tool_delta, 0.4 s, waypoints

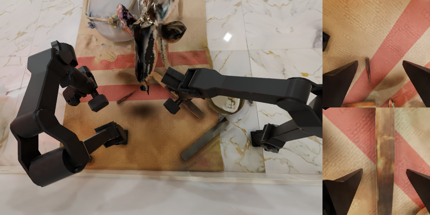R 50 582 181, -15 97 18, 71 -2 71, 86. L -298 523 178, 0 100 -2, -56 2 83, 86. Camera 619, -6 97 22, 100 6 0

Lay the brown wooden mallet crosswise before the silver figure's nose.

R499504520498500506492 L500500500500500500499
